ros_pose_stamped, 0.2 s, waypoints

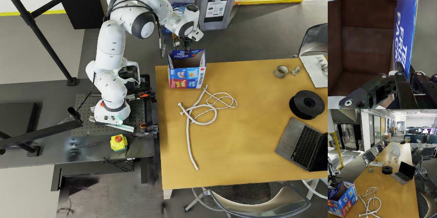R 448 391 217, -2 -1 -100, -4 100 -1, 9. Camera 259 -599 1319, 2 45 -89, 100 -4 -1
pose: {position: {x: 0.4476, y: 0.3909, z: 0.2174}, orientation: {x: 0.021, y: -1.000, z: 0.007, w: 0.010}}
gripper: {position: 0.0095}

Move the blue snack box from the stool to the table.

pose: {position: {x: 0.4524, y: 0.3995, z: 0.2126}, orientation: {x: 0.020, y: -1.000, z: 0.000, w: 0.003}}
gripper: {position: 0.0003}
